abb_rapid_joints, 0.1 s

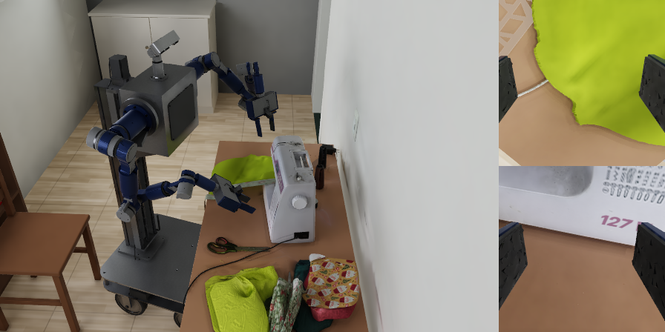R joints -103 100 87 -133 19 81 -36, 413 -114 130, 60 47 -65, 61 -79 -1, 61. L joints -116 -60 124 -147 -50 126 -41, 333 346 203, 21 -11 -97, -48 -88 0, 73. Camera 907 -1476 1309, -28 78 -56, 94 34 0
T_ROB_R: MoveAbsJ [-102.7,100.2,86.7,-133.4,19.5,81.4,-36.0], vmax, fine, tool0;
T_ROB_R: g_MoveTo 61.2;
T_ROB_L: MoveAbsJ [-116.4,-59.7,124.2,-147.1,-49.7,126.0,-40.8], vmax, fine, tool0;
T_ROB_L: g_MoveTo 73.0;

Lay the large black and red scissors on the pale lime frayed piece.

T_ROB_R: MoveAbsJ [-98.6,100.7,89.1,-134.6,17.0,90.5,-34.3], vmax, fine, tool0;
T_ROB_R: g_MoveTo 61.8;
T_ROB_L: MoveAbsJ [-114.1,-56.8,118.3,-143.7,-49.4,123.4,-37.0], vmax, fine, tool0;
T_ROB_L: g_MoveTo 73.8;
